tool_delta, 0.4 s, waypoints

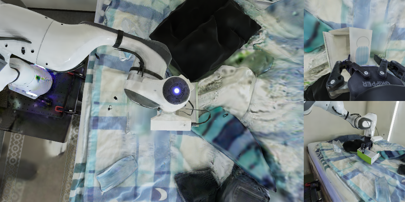R 53 824 106, -2 100 2, -100 -2 3, 87. Camera 969, 0 99 15, 100 0 0

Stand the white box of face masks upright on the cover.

R502546492502502499501
